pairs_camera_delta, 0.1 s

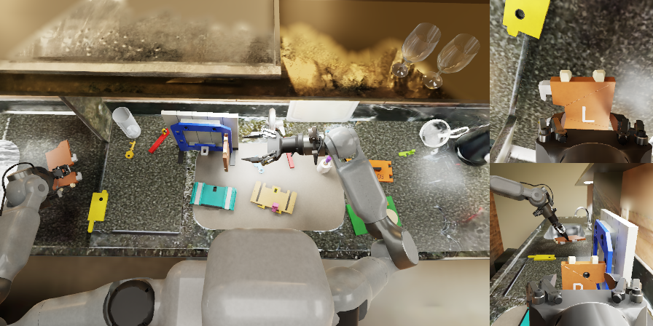R -2 -48 1078, -97 6 24, 3 -94 33, 76. L -666 29 1194, -20 -15 97, -93 35 -14, 68. Camera 1217, 1 -33 -94

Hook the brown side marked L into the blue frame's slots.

R: position x=+0 y=+0 z=+0 rotation rx=-0.1 ry=+0.0 rz=+0.0 grip=-1 | L: position x=+11 y=-1 z=-4 rotation rx=+0.9 ry=+0.1 rz=-2.3 grip=-13
